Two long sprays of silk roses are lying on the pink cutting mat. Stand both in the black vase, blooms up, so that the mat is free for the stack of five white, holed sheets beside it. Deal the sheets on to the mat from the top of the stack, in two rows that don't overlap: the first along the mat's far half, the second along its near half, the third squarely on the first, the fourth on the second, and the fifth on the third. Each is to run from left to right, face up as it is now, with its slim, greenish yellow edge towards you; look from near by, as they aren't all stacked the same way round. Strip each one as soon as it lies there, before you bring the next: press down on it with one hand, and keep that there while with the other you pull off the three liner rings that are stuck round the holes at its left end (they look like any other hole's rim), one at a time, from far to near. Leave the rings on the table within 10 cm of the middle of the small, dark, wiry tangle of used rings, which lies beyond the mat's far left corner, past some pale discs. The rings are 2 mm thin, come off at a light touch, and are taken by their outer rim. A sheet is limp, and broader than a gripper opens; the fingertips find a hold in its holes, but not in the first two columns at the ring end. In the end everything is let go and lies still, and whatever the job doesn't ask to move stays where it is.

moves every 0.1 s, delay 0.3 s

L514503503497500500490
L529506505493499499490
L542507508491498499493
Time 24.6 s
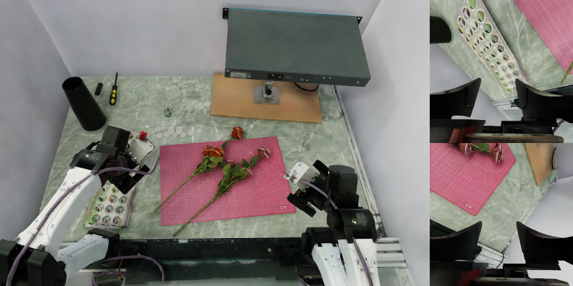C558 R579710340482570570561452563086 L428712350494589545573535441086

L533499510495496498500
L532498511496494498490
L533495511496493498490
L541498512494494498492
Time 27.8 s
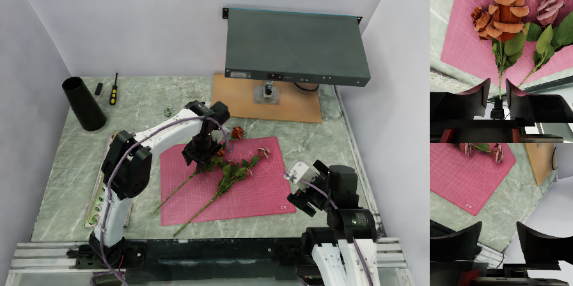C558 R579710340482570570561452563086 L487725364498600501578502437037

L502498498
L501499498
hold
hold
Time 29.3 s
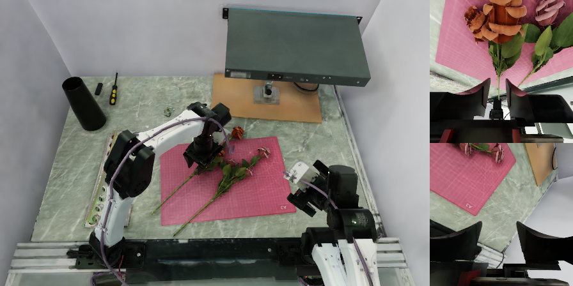C558 R579710340482570570561452563086 L488728363498600499578501438037

L499517499
L498517499
L497517498
L497516498
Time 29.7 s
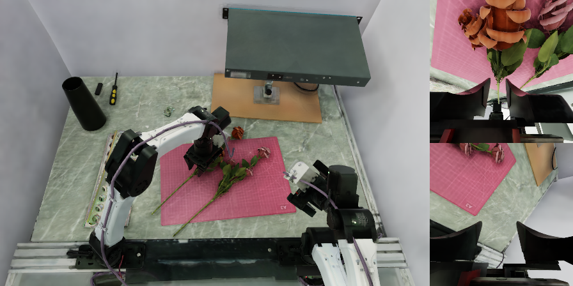C558 R579710340482570570561452563086 L488732363498600499578501438037

L497515498
L497514498
L497512498
L496511497
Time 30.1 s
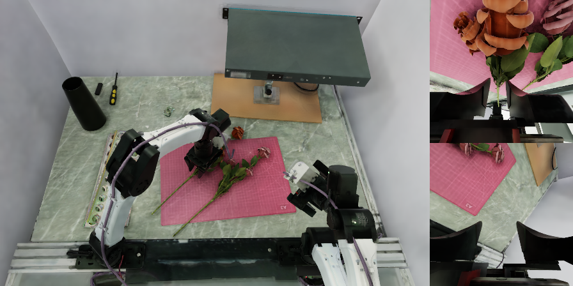C558 R579710340482570570561452563086 L489735363498600499578501438037

L496509497
L496508496
L496508497
L496508496
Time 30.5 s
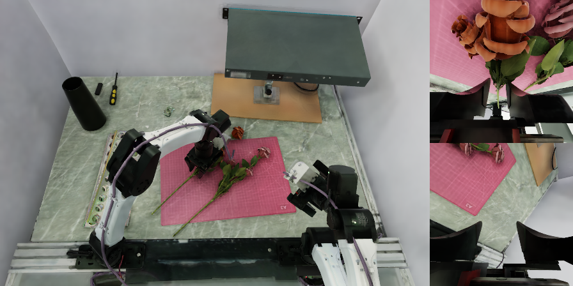C558 R579710340482570570561452563086 L489736364499600499578501438037

L496506497
L498504499
hold
hold
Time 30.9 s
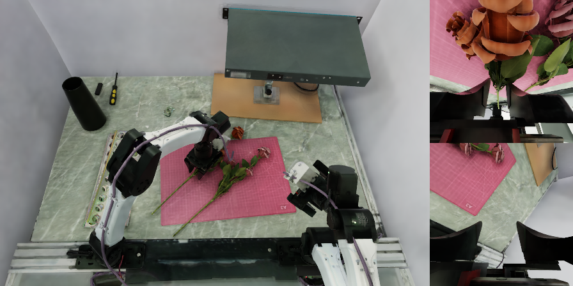C558 R579710340482570570561452563086 L488737363498600498578501438037

hold
hold
hold
L499500499500501500463
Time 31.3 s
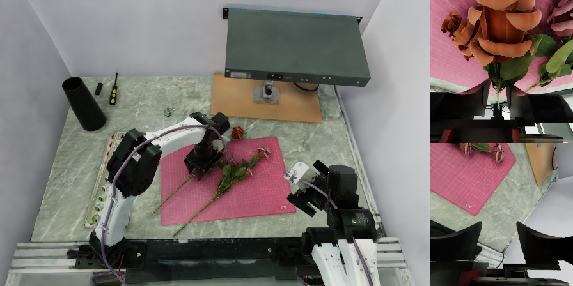C558 R579710340482570570561452563086 L488738363498600499578501437037

L499500499500501500463
L499500500500500500477
L500499499
hold
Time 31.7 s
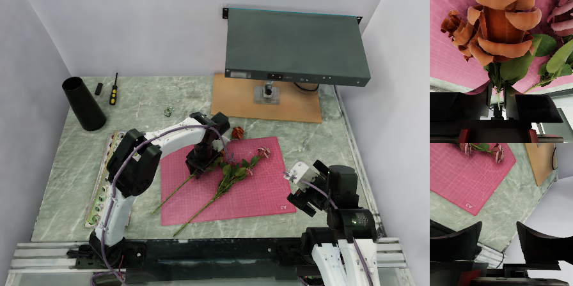C558 R579710340482570570561452563086 L488738363498600499577501437013

hold
L498484500501500499498
L495469500
L487456502505498498498
L480444505508496497498
L469435509514494496499
L456434513518491495499
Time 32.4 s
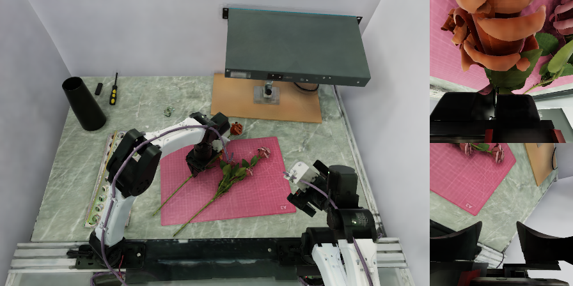C558 R579710340482570570561452563086 L487737363497600498577501436002

L443440514521489497499
L438444517523488498499
L437446519524488498499
L439446523526488497499
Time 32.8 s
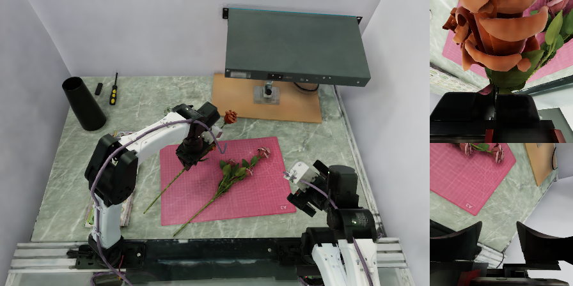C558 R579710340482570570561452563086 L480722363503600508580502440002

L441444526527488497499
L443443528528488498499
L447441531527488498499
L448441532527488498499
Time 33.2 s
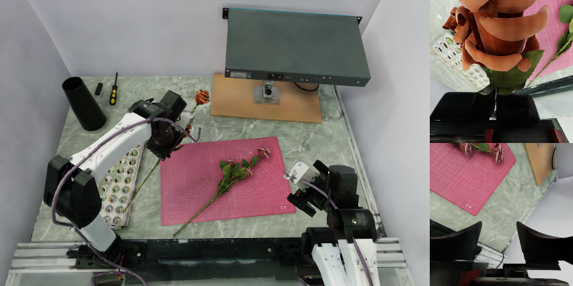C558 R579710340482570570561452563086 L461707365504597526587509451002

L450438534527488498499
L453431537528488498499
L469440532524492498499
L470436533526492497499
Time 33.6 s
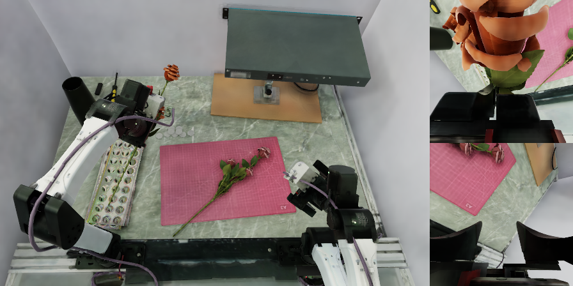C558 R579710340482570570561452563086 L445694370503590544592514464002

L467434532526492497499
L459425535528490496499
L467433530526492497499
L469432530526492497499
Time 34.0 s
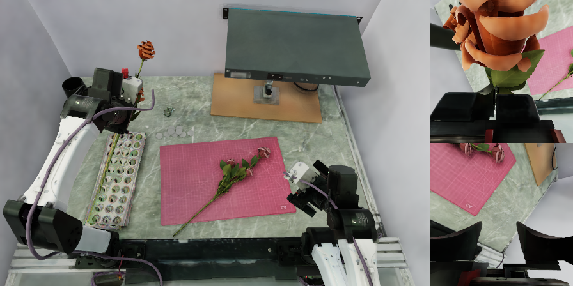C558 R579710340482570570561452563086 L434683377500582558595518475002

L469434531525493497499
L461425535528491496499
L467436531525492498499
L468439533524492498499
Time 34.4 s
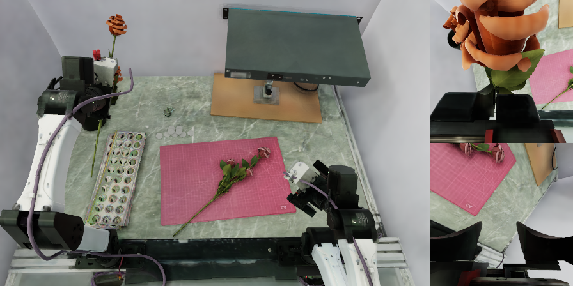C558 R579710340482570570561452563086 L423670383496571570598518487002

L468439535524492498499
L460429543528491497499
L465438534524491498499
L466436533525491497499
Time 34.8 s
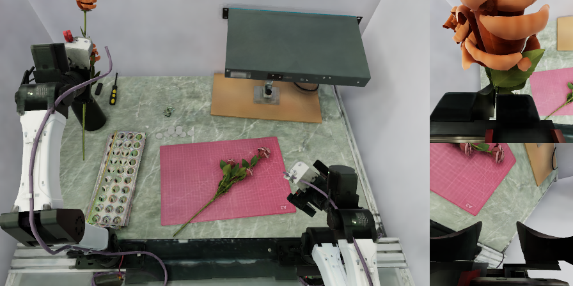C558 R579710340482570570561452563086 L413657390492560580599516498002

L467434534526491497499
L459426540529490496499
L465438530525491497499
L468441529524492497499
